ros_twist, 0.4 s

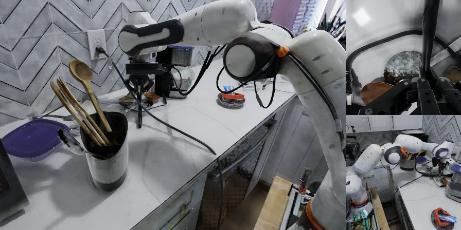R 754 -91 45, 0 2 -100, 64 77 2, 9. Camera 152 508 483, 48 -70 -53, -80 -60 6

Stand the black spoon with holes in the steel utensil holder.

twist: {linear: {x: 0.028, y: -0.021, z: 0.112}, angular: {x: -0.39, y: -0.52, z: 0.19}}
gripper: {position: 0.000}
